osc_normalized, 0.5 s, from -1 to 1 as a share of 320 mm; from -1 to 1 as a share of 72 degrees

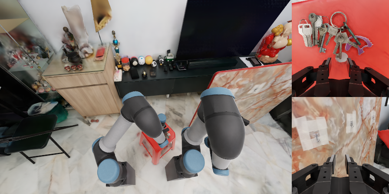R 255 -624 460, 69 -69 -21, -71 -71 0, 20. L 337 -127 44, 0 0 -100, -35 94 0, 32. Camera -91 23 1173, 62 -4 -79, -9 -100 -3

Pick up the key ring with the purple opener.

[0.000, 0.000, 0.000, 0.000, 0.000, 0.000, 0.54, -0.002, -0.001, -0.020, 0.000, 0.000, 0.000, 0.25]
